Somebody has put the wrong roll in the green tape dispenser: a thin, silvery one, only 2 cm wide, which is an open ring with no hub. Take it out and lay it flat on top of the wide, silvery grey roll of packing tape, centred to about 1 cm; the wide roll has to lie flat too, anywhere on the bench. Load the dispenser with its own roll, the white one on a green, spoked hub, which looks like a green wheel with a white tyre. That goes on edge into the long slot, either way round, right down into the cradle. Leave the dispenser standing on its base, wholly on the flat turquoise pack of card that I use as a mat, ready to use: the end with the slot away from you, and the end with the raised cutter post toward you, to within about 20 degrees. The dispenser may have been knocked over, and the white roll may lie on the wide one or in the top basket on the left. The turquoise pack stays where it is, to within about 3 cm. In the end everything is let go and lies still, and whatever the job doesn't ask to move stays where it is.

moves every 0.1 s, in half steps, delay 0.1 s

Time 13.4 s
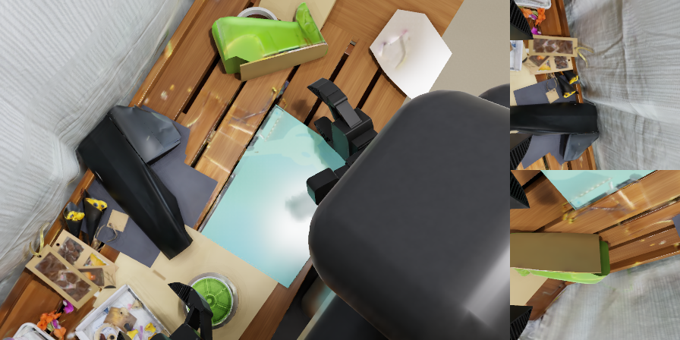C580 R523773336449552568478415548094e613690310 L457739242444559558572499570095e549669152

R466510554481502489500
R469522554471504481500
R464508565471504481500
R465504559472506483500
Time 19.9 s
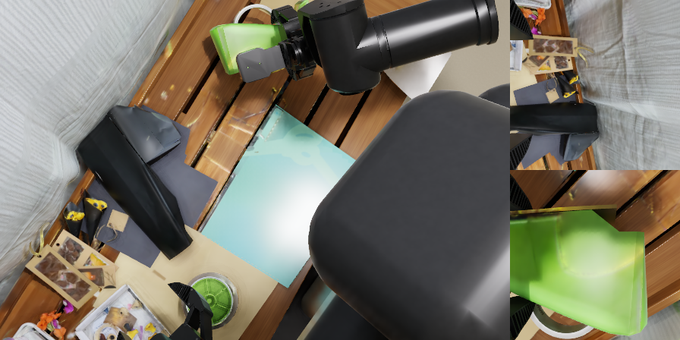C580 R514779360478589540468454583081e594686334 L457739242444559558572499570095e549669152

R507498481533494514490
R505498479534494515490
R507500478536492514490
R511504481533492514490
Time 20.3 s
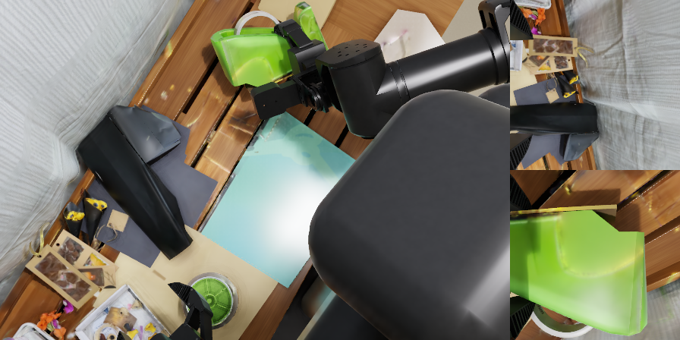C580 R514778357466572560472431567081e599690324 L457739242444559558572499570095e549669152

R512504482533492514490
R512506485533494514490
R510510483532494515490
R512514485529494514490
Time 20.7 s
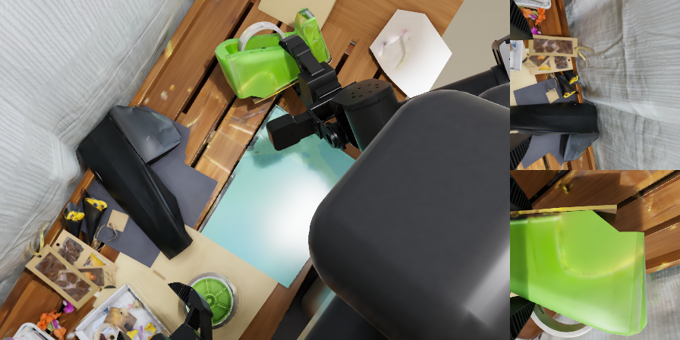C580 R515779354455552573478415547081e602693315 L457739242444559558572499570095e549669152

R513514491525494512490
R511516495517496508490
R506514498511498502490
R502508499508498502490
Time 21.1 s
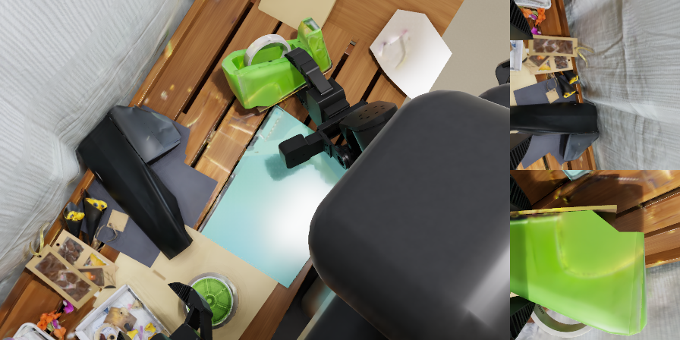C580 R517783352451541577481409537081e600696309 L457739242444559558572499570095e549669152

R497504499508498504490
R496506498505498504490
R497508499
hold
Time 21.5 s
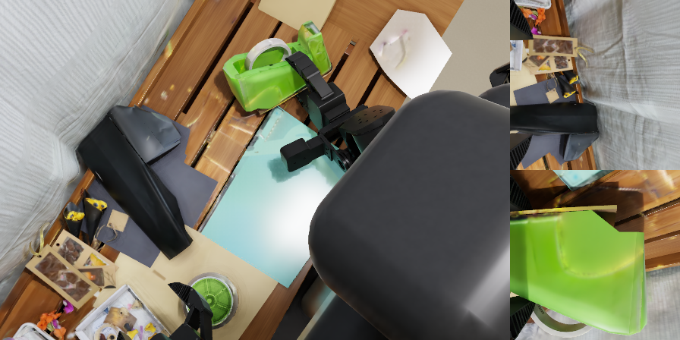C580 R516784352450538577483408535081e599696307 L457739242444559558572499570095e549669152

hold
hold
hold
hold
R502500499502500499514
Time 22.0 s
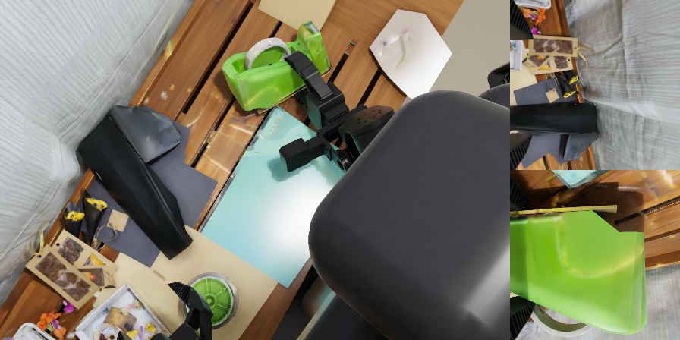C580 R516785352450538578483408534081e598697307 L457739242444559558572499570095e549669152

hold
hold
R506504494500500500496
R506504494500500500491
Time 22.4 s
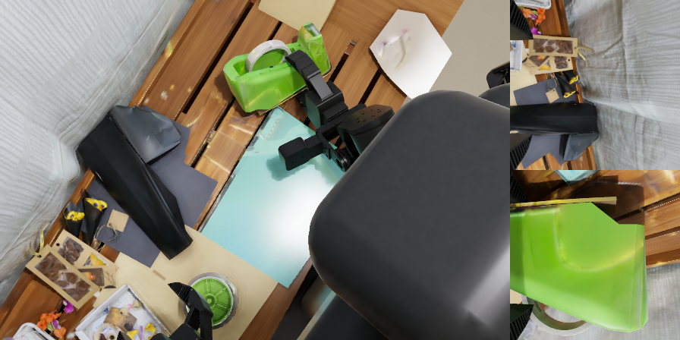C580 R516784353450537578484407533092e598697307 L457739242444559558572499570095e549669152

R505504497499500498491
R501500502500500500495
R499498503
hold
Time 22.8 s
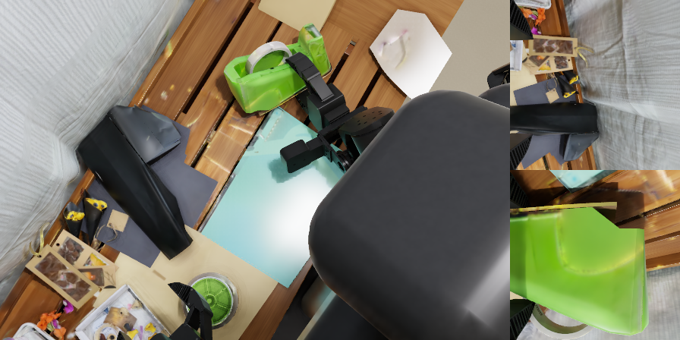C580 R516785352450538578483408534085e598697307 L457739242444559558572499570095e549669152

hold
R506498494
R510498483
R517502474
R518504469
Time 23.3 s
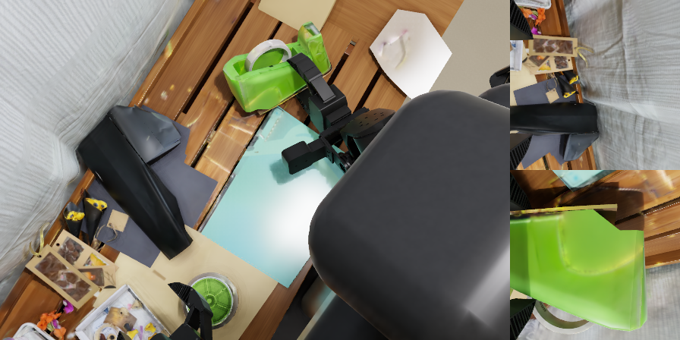C580 R517784351450537578484407533084e599697306 L457739242444559558572499570095e549669152

R517504464499500498506
R517502464499498498506
R513504469497498499505
R515506476
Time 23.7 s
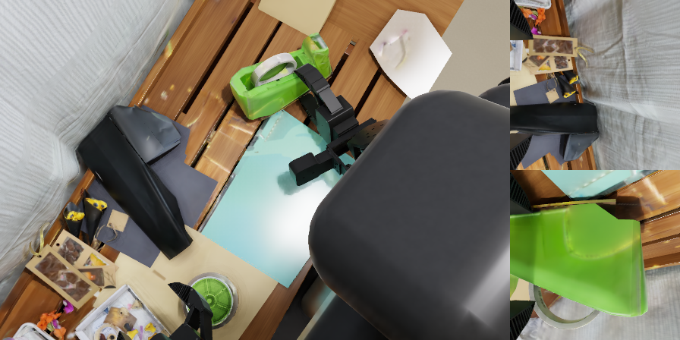C580 R520783345449536578484407533089e602696304 L457739242444559558572499570095e549669152

R513504477
R512504478
R510506479
R510506479
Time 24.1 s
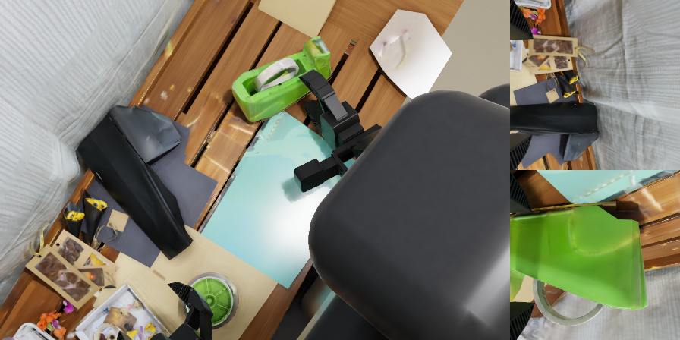C580 R522783343449536578484407533089e603696302 L457739242444559558572499570095e549669152

R512506478
R510504479
R508506483
R504506488
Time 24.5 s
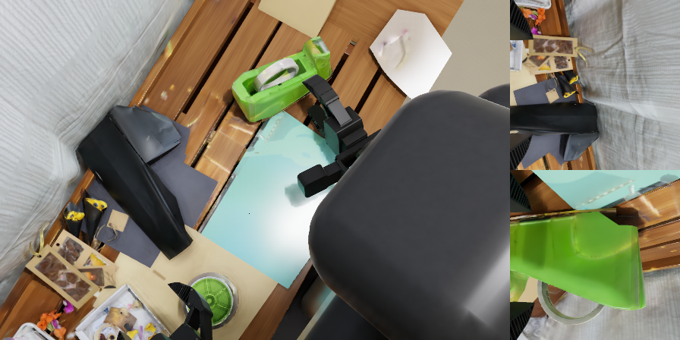C580 R524783341449536578484407533089e604696301 L457739242444559558572499570095e549669152

R503506491
R503506491
R503506491
R503504493
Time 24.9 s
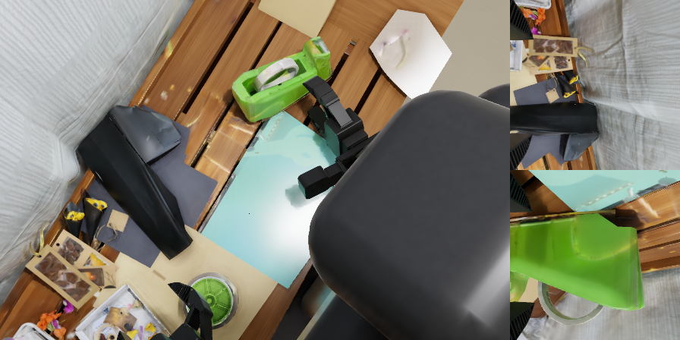C580 R524783340449537578484407533089e604696301 L457739242444559558572499570095e549669152

R502504496
hold
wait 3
R502480499
R502460496
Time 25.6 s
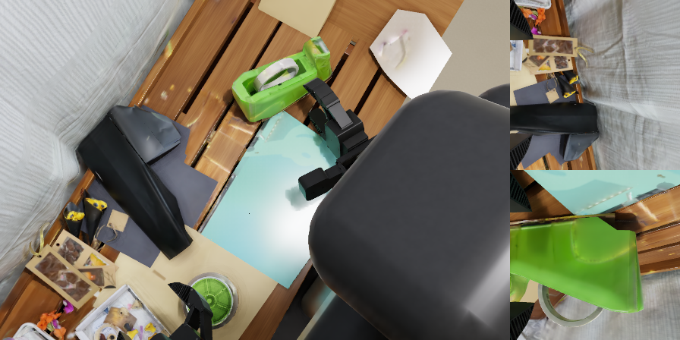C580 R524783339450538578483408534089e606695302 L457739242444559558572499570095e549669152

R499442496497500499505
R499436496493500497505
R494452502487498494500
R490472507479498490500
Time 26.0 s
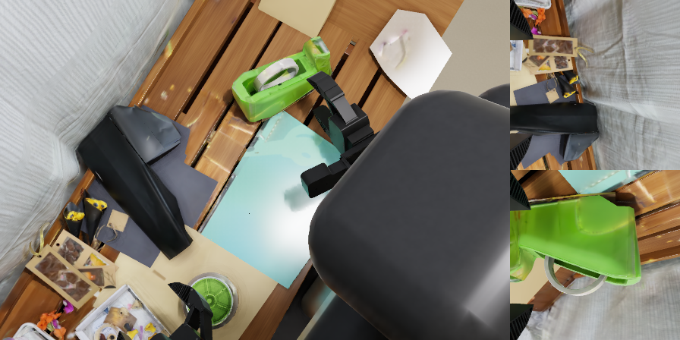C580 R525773339451542576480410538092e611692305 L457739242444559558572499570095e549669152

R487482516475498488500
R482484517475498488500
R482488519475498488500
R482492519472496487500
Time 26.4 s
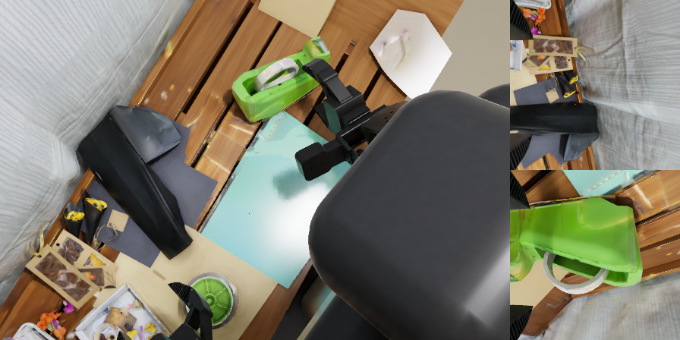C580 R523772341456564563469423556093e611688317 L457739242444559558572499570095e549669152

R482494524474496486500
R481494525474498486500e484482552
R482494519471498486500
R484490523471498486500
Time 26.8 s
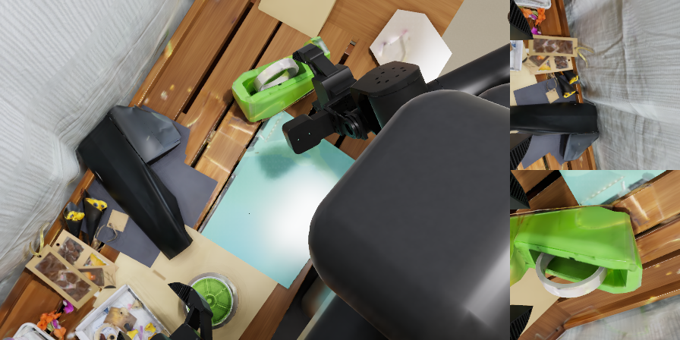C580 R522773343465582545459443571093e608684329 L457739242444559558572499570095e549669152

R486486522472498487500
R486484519472498487500
R487486516472498487500
R485484520472498487500
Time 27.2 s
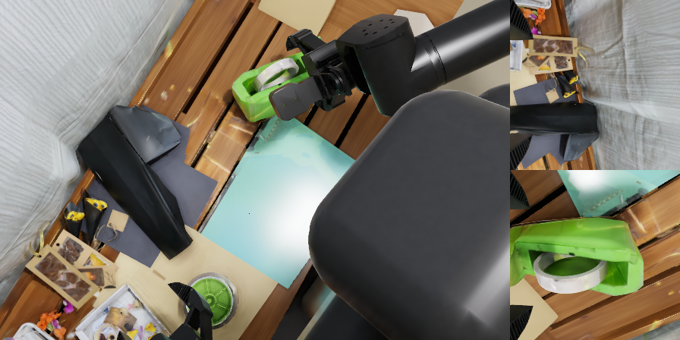C580 R520772345475594523453467581093e604678339 L457739242444559558572499570095e549669152

R489486519471498486500
R490486521472498487500
R492488517471500486500
R492488517471500486500
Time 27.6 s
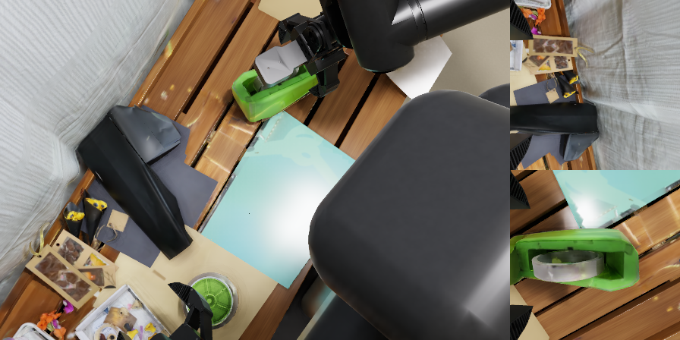C580 R520770345484599502449490586093e600673346 L457739242444559558572499570095e549669152

R491490516486500493500
R496496515
hold
hold
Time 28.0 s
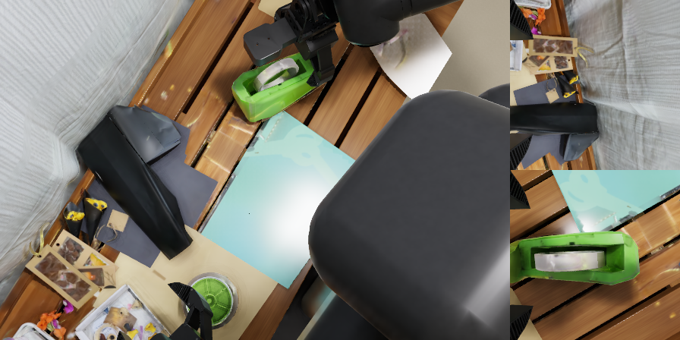C580 R519769347489599493449501586093e596671349 L457739242444559558572499570095e549669152

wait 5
R497518499494500499500
R494534499492502498500
R496542498493504497500
R495542496
